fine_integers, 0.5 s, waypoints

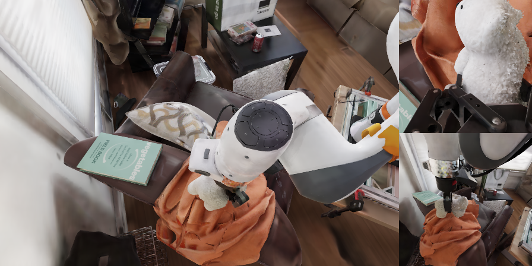R 465 503 490, 10 -4 -99, -85 52 -10, 75. Camera 443 675 1047, 22 -46 -86, -90 -44 0
46456,50251,48986,-14958,26864,-1232,7549

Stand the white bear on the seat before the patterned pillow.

45997,50167,51663,-15145,26999,-1174,3539
